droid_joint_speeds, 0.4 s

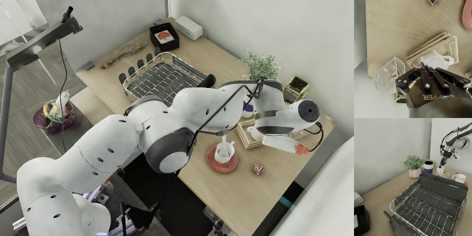R joints -13 58 -15 -66 39 129 -71, 767 -266 286, 29 18 -94, -45 89 4, 5. Camera 134 -315 1168, 38 37 -85, 70 -72 0

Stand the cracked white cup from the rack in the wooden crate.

[0.00, 0.00, 0.00, 0.00, 0.00, 0.00, 0.00, 0.97]
